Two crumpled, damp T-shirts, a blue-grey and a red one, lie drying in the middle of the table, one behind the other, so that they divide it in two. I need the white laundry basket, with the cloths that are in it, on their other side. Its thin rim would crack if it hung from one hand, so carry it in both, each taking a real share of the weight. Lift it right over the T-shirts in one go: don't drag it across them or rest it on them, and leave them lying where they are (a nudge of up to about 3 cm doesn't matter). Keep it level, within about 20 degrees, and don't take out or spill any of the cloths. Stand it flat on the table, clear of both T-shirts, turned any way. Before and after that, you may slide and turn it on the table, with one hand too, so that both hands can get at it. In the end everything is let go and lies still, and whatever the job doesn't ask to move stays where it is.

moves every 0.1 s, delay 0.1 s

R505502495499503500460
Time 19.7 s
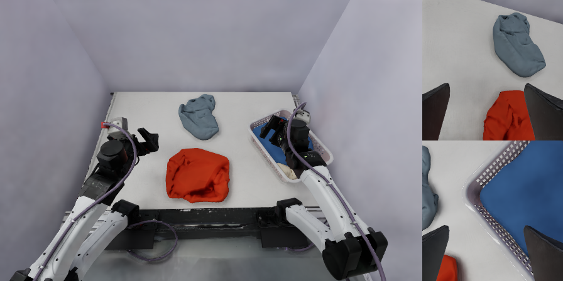C558 R567659364502549587593531480088 L439648349509524597594465500089

R510504491499507500460
R526508476498516500461
R540511463497525500488
R554514450495532500492
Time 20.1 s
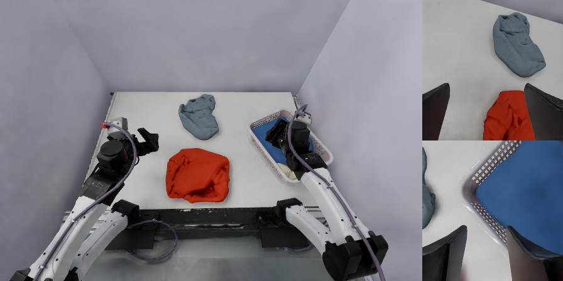C558 R569660361506550587592531475043 L439648349509524597594465500089

R562515443494537500500
R566519440492538500500
R566524437490538500500
R564528439490537500500
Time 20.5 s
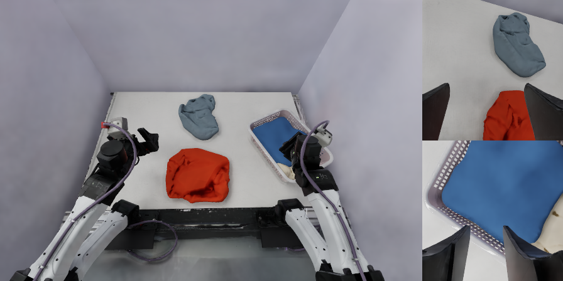C558 R585660347531550581579533449039 L439648349509524597594465500089

R561531442489535500500
R550535455490529500500
R541535467491524500500
R524529485494513500500
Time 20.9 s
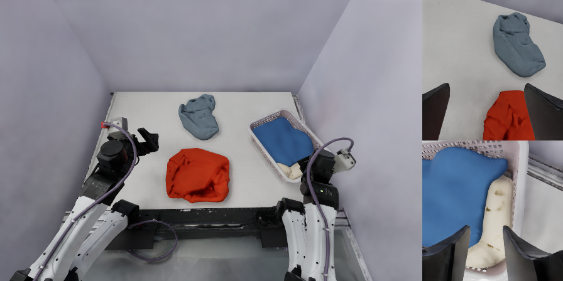C558 R605668331558555559553530420039 L439648349509524597594465500089

R514520496496506499500
R508507503
R506501505
R505500504
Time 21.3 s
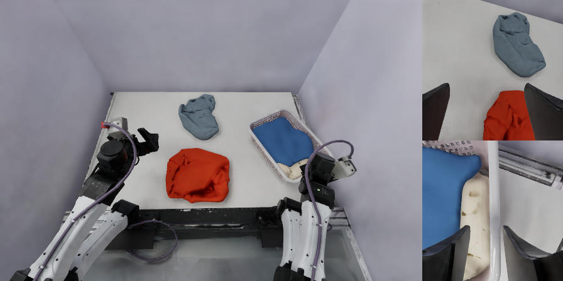C558 R609675328562559552546526415039 L439648349509524597594465500089

R504500502
R504501502
R503501501
R503501501
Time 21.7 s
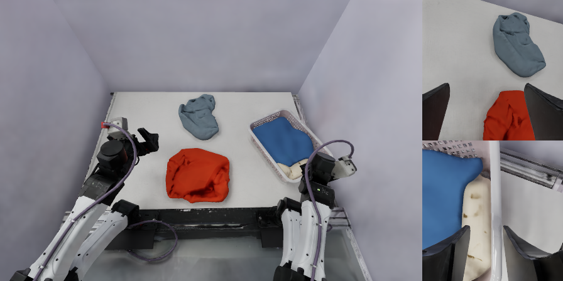C558 R610674329563558552546526415039 L439648349509524597594465500089

R502501501
hold
hold
hold
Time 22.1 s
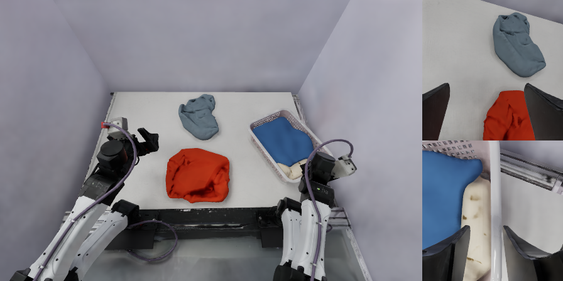C558 R610675329563558552546526415039 L439648349509524597594465500089

hold
hold
R503505499
R505510499
R511521502
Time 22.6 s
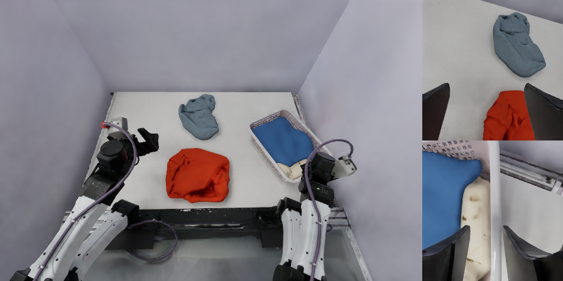C558 R611675329564558551546525415039 L439648349509524597594465500089

R514527508
R515527512502496500500
R514523517503495500500
R511512518505494498500
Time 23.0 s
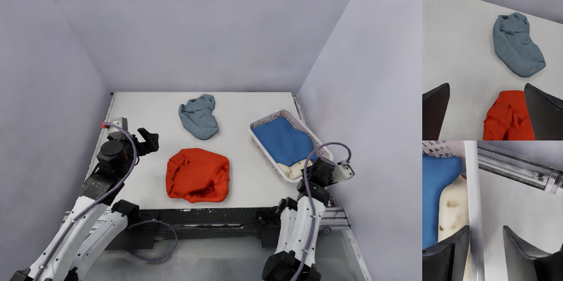C558 R616686328564560547542523412039 L439648349509524597594465500089

R508507514504495498500
R504500510504496498500
R502495508503497498500
R500495507503498498500
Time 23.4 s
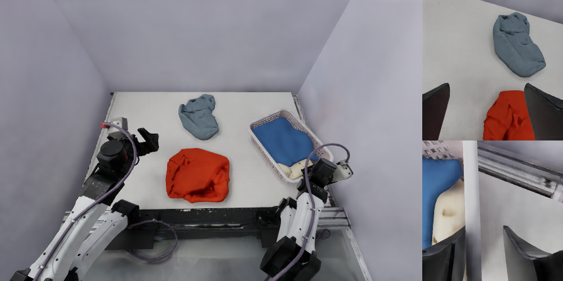C558 R618690331563559550545524414039 L439648349509524597594465500089

R499496506502498499500
R499497504
R499498503
R499498503
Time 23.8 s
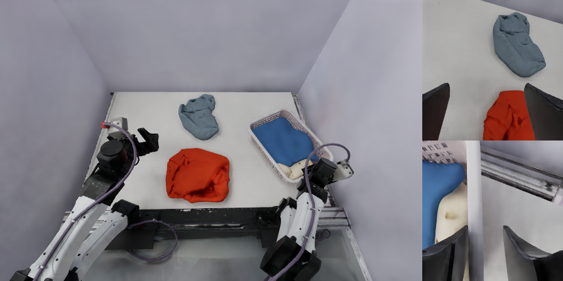C558 R619689331564558550545525414039 L439648349509524597594465500089

R498498503
R499498502
R499499502
R499499502
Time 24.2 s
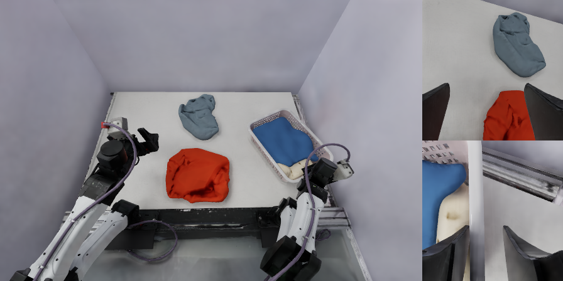C558 R618689332564558551546525415039 L439648349509524597594465500089

hold
hold
hold
hold
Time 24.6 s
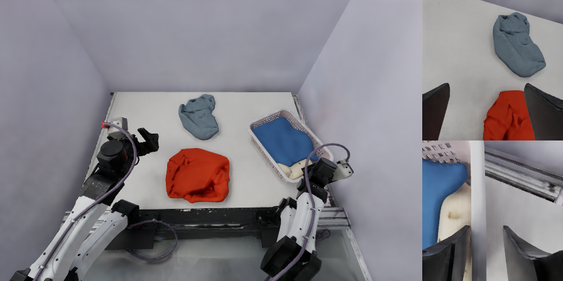C558 R618689332563558552546525415039 L439648349509524597594465500089

R500499500500500500462 L500500500500500500460
R500499500500500500462 L500500500500500500460
R500499500500500500475 L500500500500500500461
R501501497499501500488 L500500500500500500487
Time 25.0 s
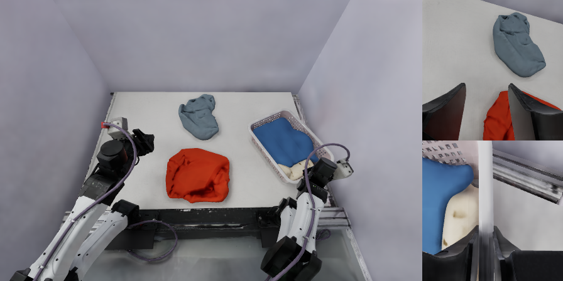C558 R618688333563557553547526416014 L439648349509524597594465500048

R501501497499501500488 L500500500500500500492
R501501497499501500488
R501501497
R500501498
R500501498
R497501503499499500490 L507502504499502501500
R494501508499497500490 L514504508498504501500
R488501516499490500490 L533510520495510503500
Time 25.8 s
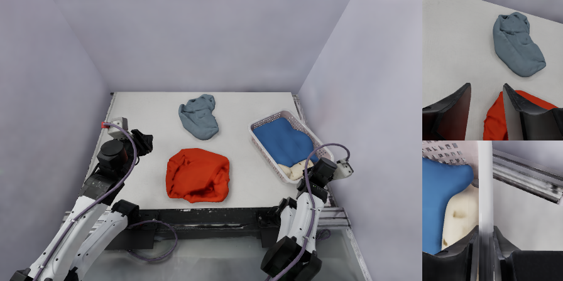C558 R618688333563557553547526416014 L439649349509525596594466500038

R483501523500483500490 L549510529494514503500
R472501532500474501490 L563506539495517503500
R462500541500467502490 L570495544498518502500
R450500548500463502490 L574484547502519500500
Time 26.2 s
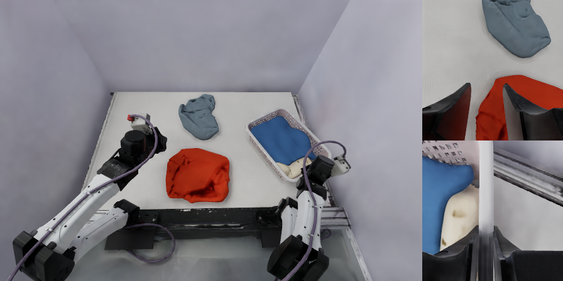C558 R616688337560556557553525419014 L452662357519543588596472493038

R442500550499463502490 L576481547503519499500
R443500542500470501490 L577480547503519498500
R449500532500478501490 L579485547502520499500
R464500519500487501490 L578490546501520499500
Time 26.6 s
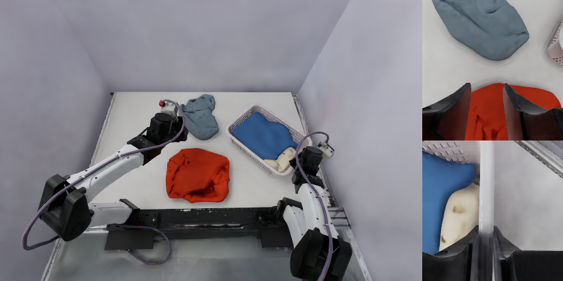C558 R601688350540557572574526438014 L473665371532551580594474479038

R477500511499494501490 L578493544500520500500
R488500505 L578496543499521500500
R493500503 L577499541497521501500
R495500502 L571506536495521502500
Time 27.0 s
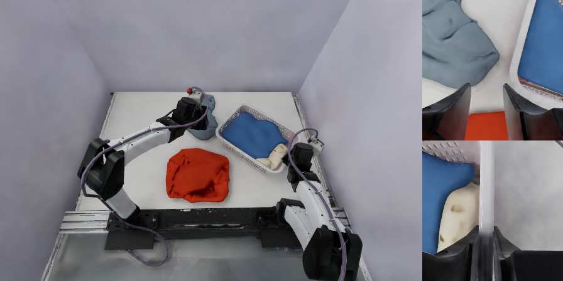C558 R594689353534557574579526444014 L496669387544555571590473465038

R496500502 L564512530494521504500
R496500502 L550516521494519504500
R496500502 L540517515494518504500
R496500501 L526513506495514503500
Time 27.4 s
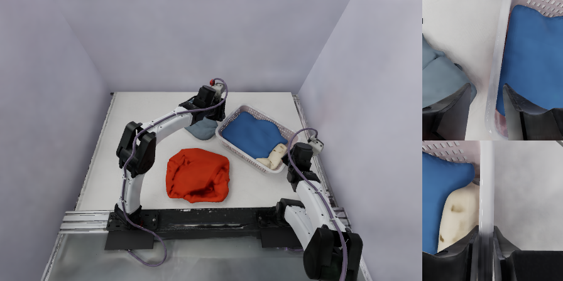C558 R594689354535557574578526444014 L515675400553560559584472453038

R497500501 L518507502497511502500
R497500500 L510500498499508501500
R498500500 L507493498501506500500
R498500500 L507488500502505499500
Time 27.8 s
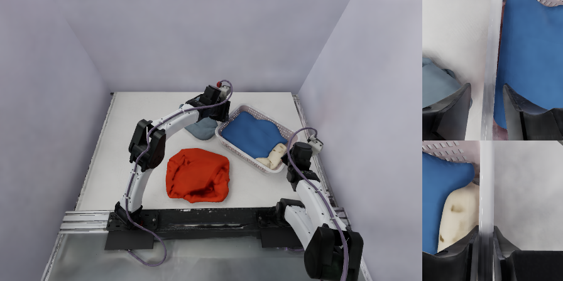C558 R594689354535558574578526444014 L519682402556565551581472448038

R498500500 L507487501503504499500
L507487501503504498500
L506489501503503499500
L505490501502503499500
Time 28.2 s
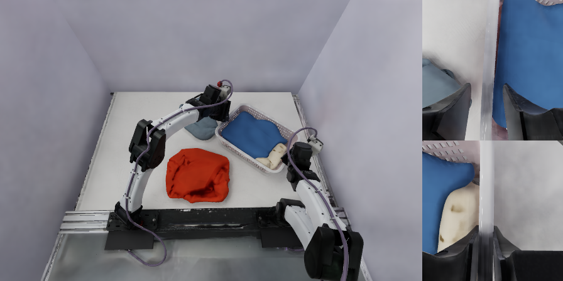C558 R594689354534558574578526443014 L520681402557565551580472446038

L504492501
L503496500
L501502498
L500504498
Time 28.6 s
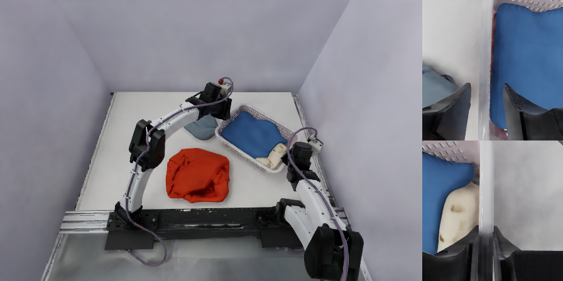C558 R594689354534558574578526443014 L521677403559563551578473444038

L500504498
L500503499
L500502499
hold
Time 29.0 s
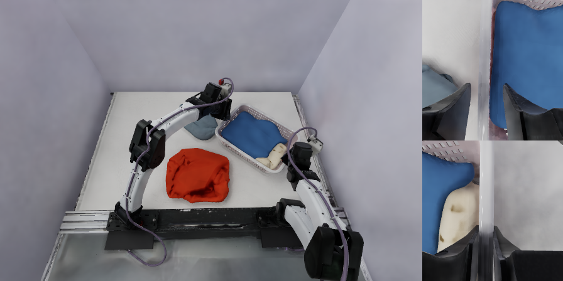C558 R594689354534558574578526443014 L521678402558563551578473444038

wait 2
R499501500500500500490 L504504503501500499500
R500501500500501500490 L508506506501501499500
R500500499500503500490 L513517512502502498500
R501500499500504500490 L518524519503503497500
R501499499500505500490 L518524521504502497500
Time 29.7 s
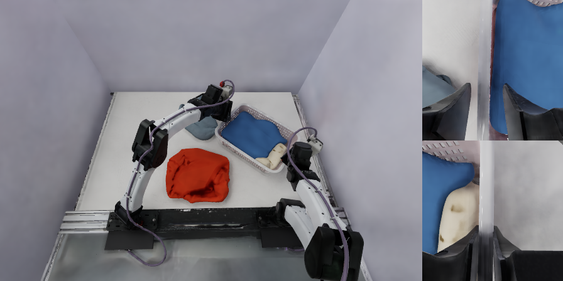C558 R593689354534558574578526444014 L523683403558565549578472444038

R504499499500505500490 L518520522505502496500
R505499499501505500490 L514508518506501496500
R506499500501505499490 L513497516506501495500
R506498500501505499490 L510489513506501496500
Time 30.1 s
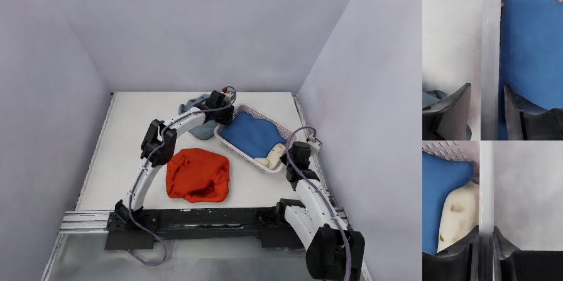C558 R592689354534559574578526443014 L526694407559566547577472443038

R506498500501505499490 L508490510505501497500
R505499500502505500490 L505491507504500497500
R505499500502504500490 L504492506504500498500
R505499500502504499490 L504492505504500498500
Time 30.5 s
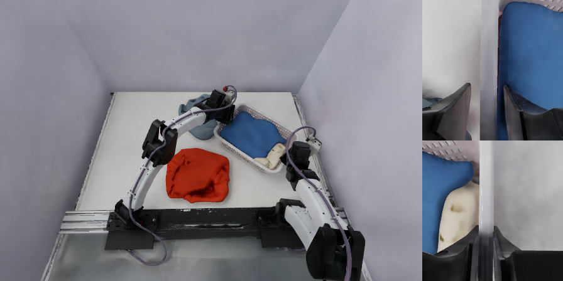C558 R592689354534559573578526443014 L527694408560564548577472442038

R505499500501504499490 L504492505503500498500
R505499499501504499490 L503492505503500498500
R505499500501503499490 L502494504
R505499500501503499490 L502495504
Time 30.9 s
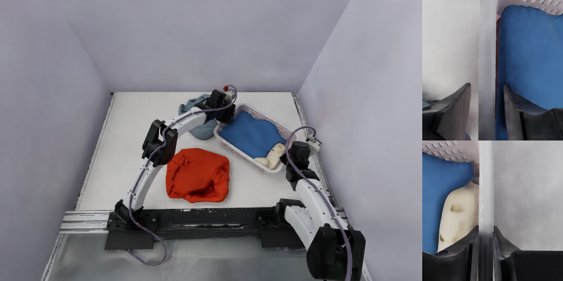C558 R592689354535559573578526443014 L528693409560563549576472442038

R505499499 L501496503
R504499500 L500497502
R504499500
R503500500
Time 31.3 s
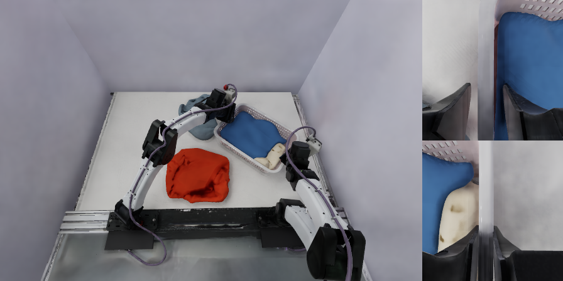C558 R592689354535559573578526442014 L528692409561561550576472441038

R503499500
R503499500
R502500499
R502501499
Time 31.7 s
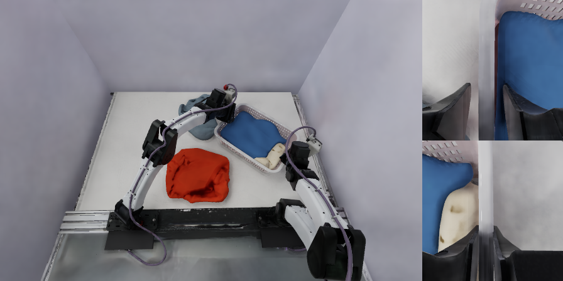C558 R593689354536558573577526441014 L528692409561561550576472441038

R501501499
R501501499
R501502499
R501502499
R501502499
R501501499
hold
R500501498
R500501499 L499501500500500500492
R500502498 L500501500500500500492
R500501499 L500501499500500500484
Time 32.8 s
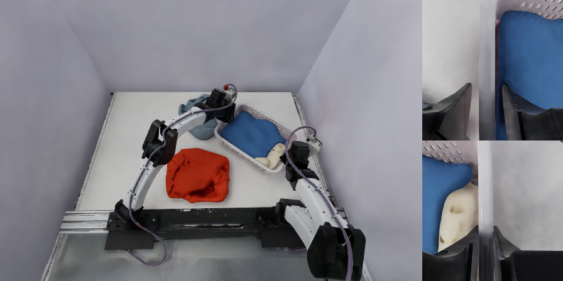C558 R593689354537558573577526441014 L528692409561561550576472441034

L500500499500500500484
L499501500500500500484
R500501499 L499501500500500500487
R500501499 L499501500500500500490
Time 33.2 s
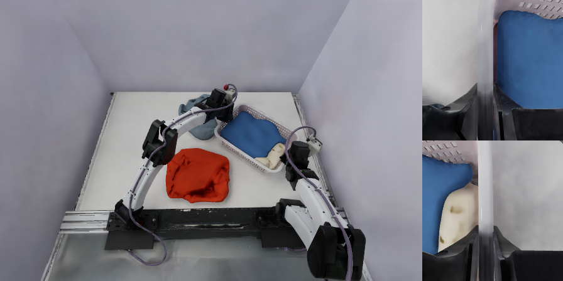C558 R593689354537558573577526441014 L529691409562561550576472441014

L499501500500500501491
L499501500500500501495
L499501500500499501495
R499499499 L500499499500499501495
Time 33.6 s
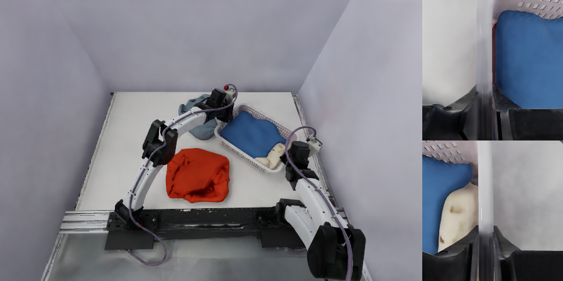C558 R593689354537558573577526441014 L529691409562561550575472441013

R499496500 L500496499
R499489500 L500489499
R499481500 L500481499
R499471500 L500471499
R499461502 L499461500
R499458505 L500458503
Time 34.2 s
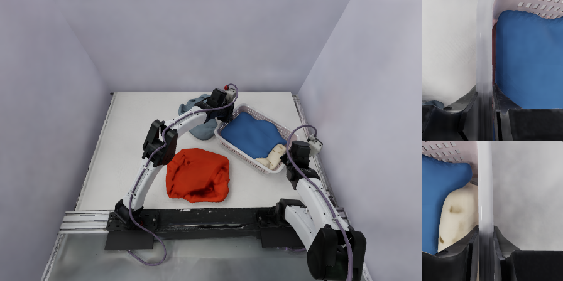C558 R593688353536561570576524440014 L529691408561563548576471441013

R500458508505499499490 L501456505504500498490
R500466508506499499490 L502463506505500497490
R500473508506499499490 L502469506505500497490
R500476509506499499490 L503473506505500497490
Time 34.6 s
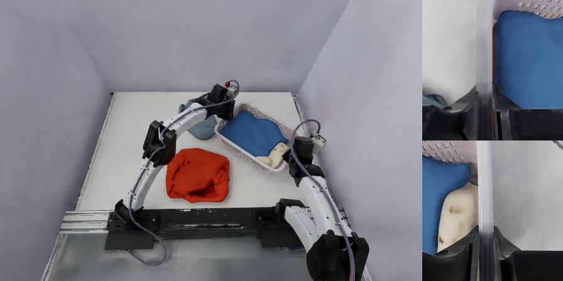C558 R593683352536563569576523439014 L529686407560565546576471442013

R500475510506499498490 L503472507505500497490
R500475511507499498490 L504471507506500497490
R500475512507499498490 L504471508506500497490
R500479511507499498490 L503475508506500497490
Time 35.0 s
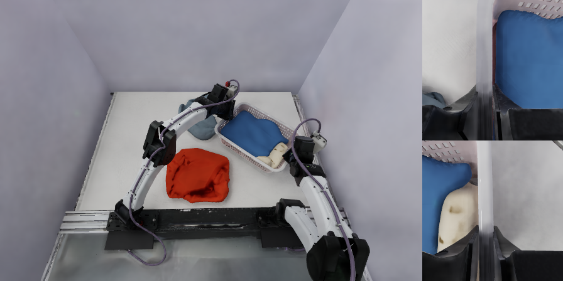C558 R593681352537563568575523438014 L529685407560565546576471442013

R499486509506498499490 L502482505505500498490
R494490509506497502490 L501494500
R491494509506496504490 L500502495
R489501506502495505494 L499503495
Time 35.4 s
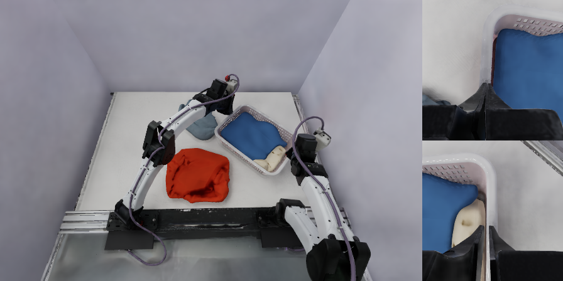C558 R596675353542557571575522438003 L529679411561560551576473441000

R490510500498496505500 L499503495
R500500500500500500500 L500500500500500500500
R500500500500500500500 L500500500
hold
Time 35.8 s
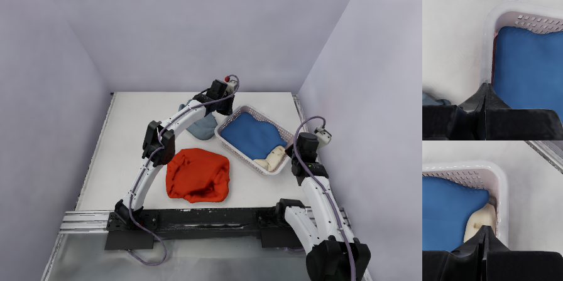C558 R594673355538555574577526441000 L528680410561561551576473441000

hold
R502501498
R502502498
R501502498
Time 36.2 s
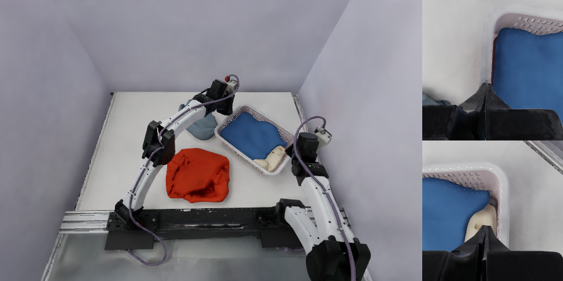C558 R594673356539554575577526441000 L529680410561561551576473441000

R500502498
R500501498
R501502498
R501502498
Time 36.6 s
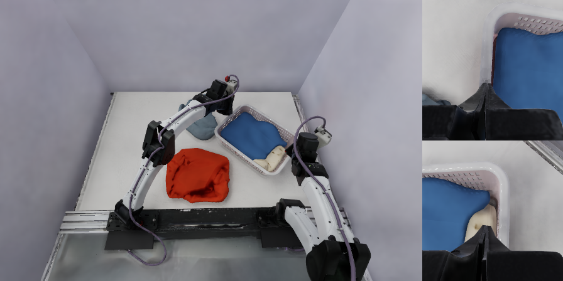C558 R594673356539554575577526441000 L529679410561561551576473441000

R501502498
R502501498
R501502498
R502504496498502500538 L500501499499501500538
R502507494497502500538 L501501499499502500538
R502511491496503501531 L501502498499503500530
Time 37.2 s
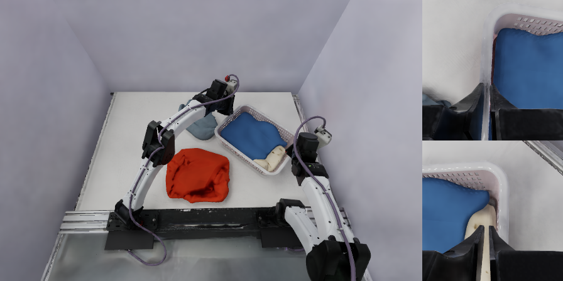C558 R594673355539554574576526441021 L529679410561560551576473441022

R502514488496504502500 L502502497499505500500
R501517487496504502500 L502505496498505499500
R501519487496504502500 L502509496498505499500
R498531486495503502500 L501519497498504499500
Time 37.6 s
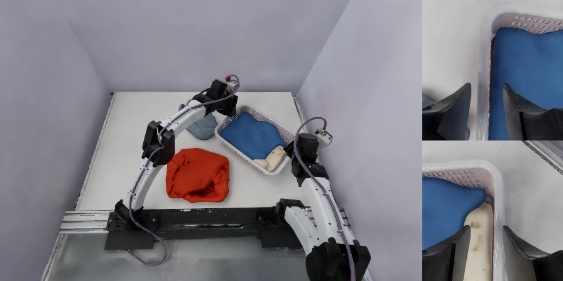C558 R595674354540555573575526439038 L529679410562560550574474439038

R496539486495502501500 L500529497498503500500
R495543488496501501500 L500532498
R496539492 L501528500
R498526498 L503518503501502497500
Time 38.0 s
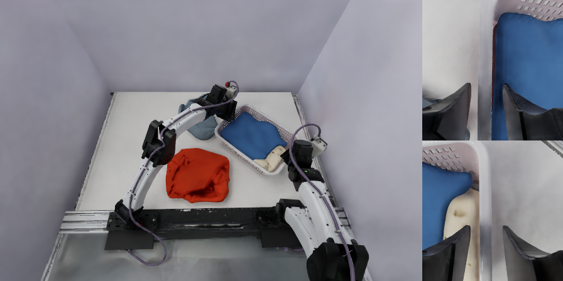C558 R594684349541560569574523436038 L529687408562563547574473438038

R499518502503502500500 L503514503501502497500
R499508504503501500500 L503509503
R500506503 L503506502
R500506501 L502506501
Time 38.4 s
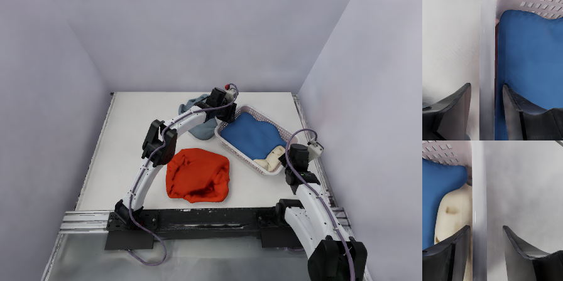C558 R593688349541559570574524437038 L529690408563561548573473437038

R500507499 L501508500
R500508498 L501508500
R500509498 L501508499
R500508498 L500509499
